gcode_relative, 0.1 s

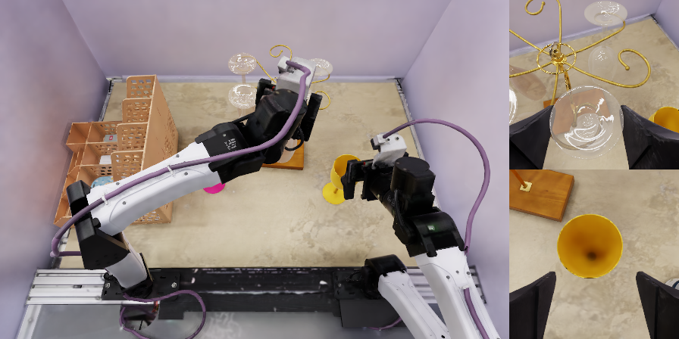R 234 -263 201, 85 14 -51, 17 -99 1, 87. L 318 -70 353, 90 -33 -28, -35 -94 -1, 70. Camera -112 9 859, 48 0 -88, 0 -100 0

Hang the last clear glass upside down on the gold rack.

T1 G91 G1 X0.0 Y0.0 Z0.0 A0.0 B0.0 C0.0 S86.8
T2 G91 G1 X0.0 Y-0.2 Z-0.3 A0.0 B0.0 C0.0 S51.6
